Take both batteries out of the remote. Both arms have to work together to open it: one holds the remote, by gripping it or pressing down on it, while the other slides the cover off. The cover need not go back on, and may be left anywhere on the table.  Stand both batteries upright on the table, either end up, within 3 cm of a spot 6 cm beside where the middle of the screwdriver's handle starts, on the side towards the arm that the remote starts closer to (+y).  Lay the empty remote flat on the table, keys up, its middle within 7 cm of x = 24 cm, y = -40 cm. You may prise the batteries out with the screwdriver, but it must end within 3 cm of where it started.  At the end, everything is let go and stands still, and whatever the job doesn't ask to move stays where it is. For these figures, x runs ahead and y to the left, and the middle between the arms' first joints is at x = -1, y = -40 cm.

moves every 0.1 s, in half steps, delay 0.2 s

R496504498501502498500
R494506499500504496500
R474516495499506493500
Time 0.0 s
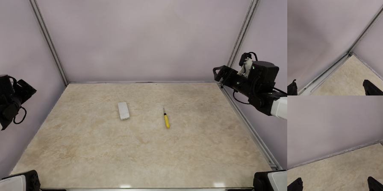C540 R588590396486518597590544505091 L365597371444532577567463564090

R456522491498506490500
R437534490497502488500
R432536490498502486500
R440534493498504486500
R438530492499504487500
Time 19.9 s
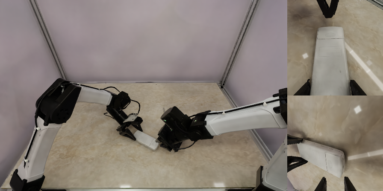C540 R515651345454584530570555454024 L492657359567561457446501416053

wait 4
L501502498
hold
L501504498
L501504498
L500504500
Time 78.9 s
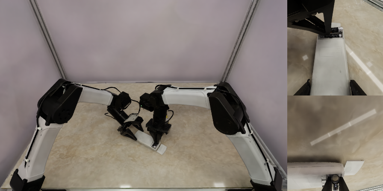C540 R514656348495596472588491454009 L494657359568559456446501416053

R495480507 L495500498
R495492507 L495500498
R497502503 L495500498
R499506502 L495500498
R499508502 L495500498
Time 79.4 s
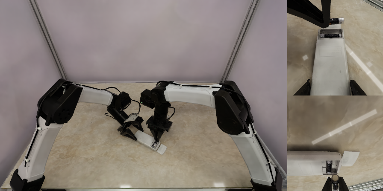C540 R514651348493596474588494454009 L494657359568559456446501416053

R499506502 L495500498
R498506499 L495500498
R498506499 L495500498
R498506499 L495500498
R500506500 L495500498
R500506500 L495500498
R500506500 L495500498
R495504507505494502500 L495500498
R493502512510490507500 L495500498
R489492519521482512500 L495500498
R491482526530476516500 L495500498
R495470531538472519500 L495500498
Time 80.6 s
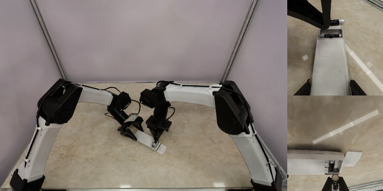C540 R512651349490596475590498456009 L494657359568559456446501416053

R495456535545468522500 L495500498
R491452540549468522500 L495500498
R490456543552466521500 L495500498
R491464546553468519500 L495500498
R491470546554468517500 L495500498
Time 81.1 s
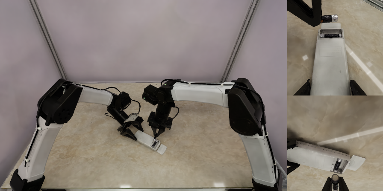C540 R512645353481598492595516472009 L494657359568559456446501416053

R490470548556470516500 L495500498
R488466552558470517500 L495500498
R487462553561472516500 L495500498
R487460553563472517500 L495500498
R486460555563474515500 L495500498
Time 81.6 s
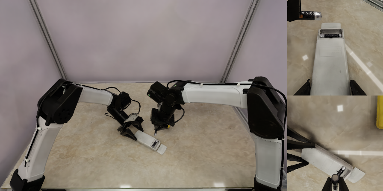C540 R513642359472595513596529494009 L494657359568559456446501416053

R486460555566476514500 L495500498
R484458556566478514500 L495500498
R486458557569480513500 L495500498
R484454556569482513500 L495500498
R485450554571484512500 L495500498
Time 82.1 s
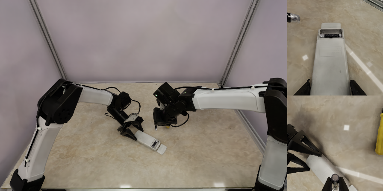C540 R514640365463586535593533518009 L494657359568559456446501416053

R485448554573486513500 L495500498
R487446553573488513500 L495500498
R487444553574492511500 L495500498
R487442553576494512500 L495500498
R490440552578498512500 L495500498
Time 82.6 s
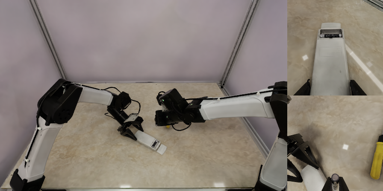C540 R514640371456571555589526537009 L494657359568559456446501416053

R492438549578500512500 L495500498
R493442545576502512500 L495500498
R492448542574504511500 L495500498
R493482545563506506500 L495500498
R495512546551506503500 L495500498
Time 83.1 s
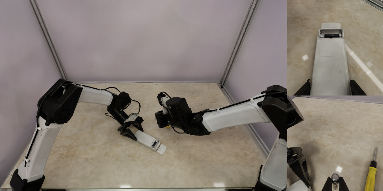C540 R514636377452546575587512548009 L494657359568559456446501416053

R500528550537506501500 L495500498
R504528550527506503500 L495500498
R506520546520508504500 L495500498
R507510543516508507500 L495500498
R501502538516508509500 L495500498
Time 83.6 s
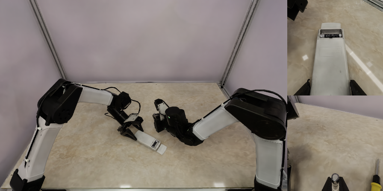C540 R513647383454537581587500550009 L494657359568559456446501416053

R497486531515506511500 L495500498
R495482526514506513500 L495500498
R497484521512506512500 L495500498
R498488519513504510500 L495500498
R499494517511504509500 L495500498
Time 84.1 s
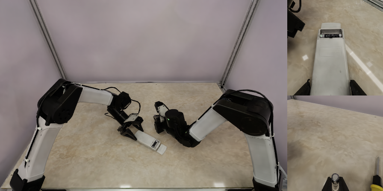C540 R514651385455536582587499549009 L494657359568559456446501416053

R499490517511504509500 L495500498
R499490517511504509500 L495500498
R499492517509504509500 L495500498
R502494516509504509500 L495500498
R502496514508504506500 L495500498
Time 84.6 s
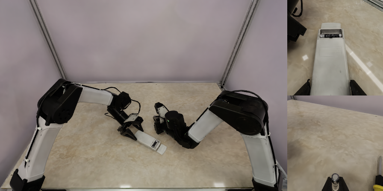C540 R513653385454534582587499549009 L494657359568559456446501416053

R502496514507504505500 L495500498
R503496512505504504500 L495500498
R503496512505504504500 L495500498
R503496512505504504500 L495500498
R503496512505504504500 L495500498
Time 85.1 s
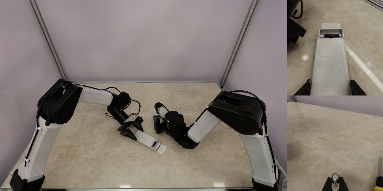C540 R513653386454533582587500549009 L494657359568559456446501416053

R504496511505504504500 L495500498
R503496508504504502500 L495500498
R502496505 L495500498
R503496503 L495500498
R501496503 L495500498
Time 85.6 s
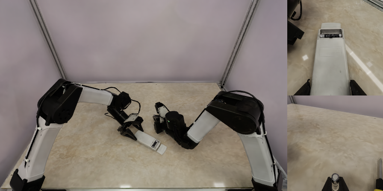C540 R513653387454532583588500548009 L494657359568559456446501416053

L495500498
L495500498
L495500498
L495500498
L495500498
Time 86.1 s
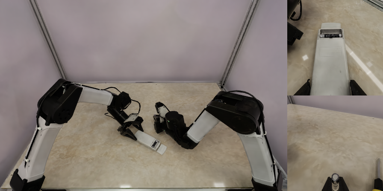C540 R514653387456531584588500547009 L494657359568559456446501416053

L495500498
L495500498
R499500497502498501532 L495500498
R498500499500500500532 L495500498
R499500497500500500523 L495500498
L495500498
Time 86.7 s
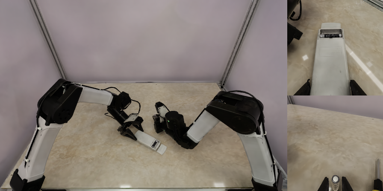C540 R514652388456531584588500547039 L494657359568559456446501416053

L495500498
L495500498
L495500498
L495500498
R503498497 L495500498
R507496494 L495500498
R512490483 L495500498
R518484473498502499500 L495500498
R525480454491500500500 L495500498
R526468441485498504500 L495500498
R517460431473496512500 L495500498
R513466425464494517500 L495500498
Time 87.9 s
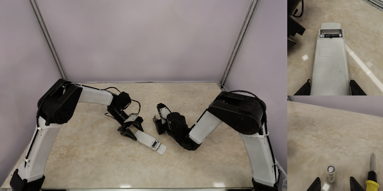C540 R517652384457534584589499546040 L494657359568559456446501416053

R512482429454494519495 L495500498
R512498429447494520495 L495500498
R511510431442494518494 L495500498
R512516429439496519500 L495500498
R512518429437498518500 L495500498
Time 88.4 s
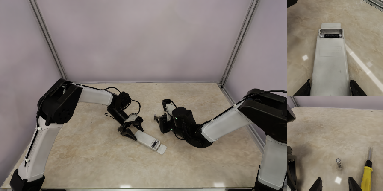C540 R518643375451542576587519545035 L494657359568559456446501416053

R511516431437500518500 L495500498
R509514434437502518500 L495500498
R506508437437504518500 L495500498
R500500441439506519495 L495500498
R498492445441508520495 L495500498
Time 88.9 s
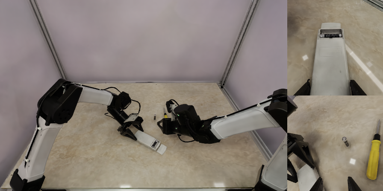C540 R520644365447559561584541535034 L494657359568559456446501416053

R498492445442510518494 L495500498
R500494445442512518500 L495500498
R501496448441514515500 L495500498
R501498448441514515500 L495500498
R498496449442516514500 L495500498
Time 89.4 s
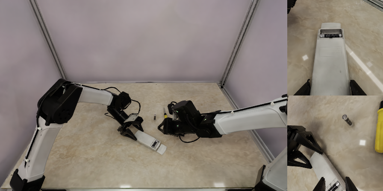C540 R519644358444570545581556514027 L494657359568559456446501416053

R500496452442516512500 L495500498
R499498453441518511495 L495500498
R499502453441518509495 L495500498
R498510455440520506494 L495500498
R498520455439520504500 L495500498
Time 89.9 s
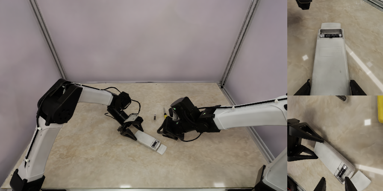C540 R517643352442576529577563490023 L494657359568559456446501416053

R495526461439520504500 L495500498
R494530464440520502500 L495500498
R492532474448518503500 L495500498
R488532482457514503500 L495500498
R491530485467510501500 L495500498
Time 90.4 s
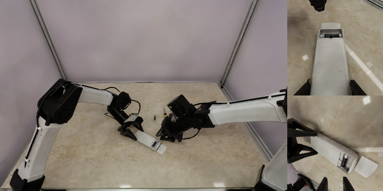C540 R514646348442580514572559464020 L494657359568559456446501416053

R493526486474506499495 L495500498
R495520487480504500495 L495500498
R499518488485502500500 L495500498
R499518488487502501500 L495500498
R498518490488500501500 L495500498
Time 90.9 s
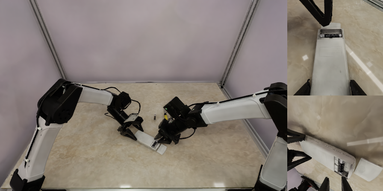C540 R513651348443582508571554455016 L494657359568559456446501416053

R499516488488500501500 L495500498
R501516487489500500500 L495500498
R502512486489500500500 L495500498
R504508486489500500500 L495500498
R504508486489500500500 L495500498
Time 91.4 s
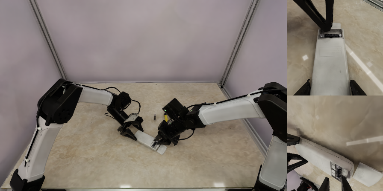C540 R513654348444582507571553454016 L494657359568559456446501416053

R504506486489500500500 L495500498
R504506486489500500500 L495500498
R504506486489500500500 L495500498
R504506486491500500500 L495500498
R505506489492500499500 L495500498
R506506492494500499500 L495500498
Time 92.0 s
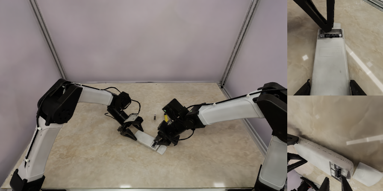C540 R512654347443582505571552453016 L494657359568559456446501416053

R507506494 L495500498
R505504498 L495500498
R505504498 L495500498
R503504497 L495500498
R503504499 L495500498
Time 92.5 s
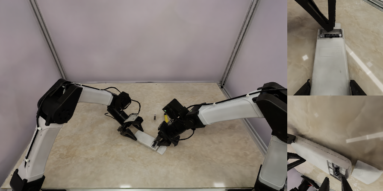C540 R513654346443582503571551451016 L494657359568559456446501416053

R503504499 L495500498
L495500498
L495500498
L495500498
L495500498
L495500498
L495500498
L495500498
L495500498
L495500498
L495500498
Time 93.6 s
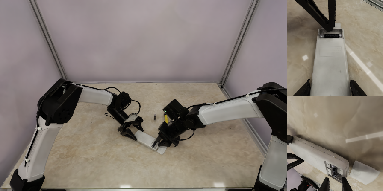C540 R513655346443582503571550451016 L494657359568559456446501416053

R497500501 L495500498
R496500505 L495500498
R495504507 L495500498
R494506508502502501500 L495500498
R493510512 L495500498
R494514513 L495500498
R495518511 L495500498
R498518510 L495500498
R499516506 L495500498
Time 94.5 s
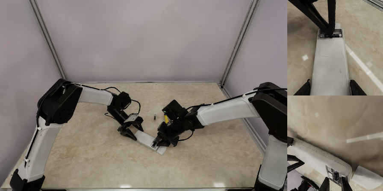C540 R512656347442581504570552451016 L494657359568559456446501416053

R503518503 L495500498
R503518503 L495500498
R504518502 L495500498
R504518502 L495500498
R504518502 L495500498
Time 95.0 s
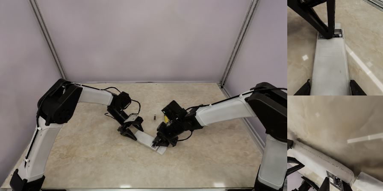C540 R511657348441581504570553451016 L494657359568559456446501416053

R504518502 L495500498
R504518502 L495500498
R504516502 L495500498
R504516502 L495500498
R504516502 L495500498
R504516502 L495500498
R504516502 L495500498
R504516502 L495500498
R504516502 L495500498
R504516502 L495500498
R504516502 L495500498
R504516502 L495500498
R504516502500502496485 L495500498
R504516502500502496485 L495500498
R501514503502502496491 L495500498
R501514503502502496493 L497500497
R501514503502502496493 L497500497
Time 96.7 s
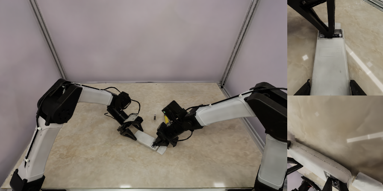C540 R511657348441581502570552451008 L493657359568559456446501416053

R500514504502502496493 L497500497
R501514503 L497500497
R501514503 L497500497
R501514503 L497500497
R501514503 L497500497
R500514504 L497500497
R501514503 L497500497
R504512502501502494493 L497500497
R504510500501502494493 L497500497
R504504500499502493493 L497500497
R504498500499502493493 L497500497
R504488500499502493493 L497500497
R504478500499502493493 L497500497
R501470503501502494493 L497500497
R500462504 L495500498
R498460505 L495500498
R497458507505502498493 L494500499
R496460509506502501493 L494500499499498506490
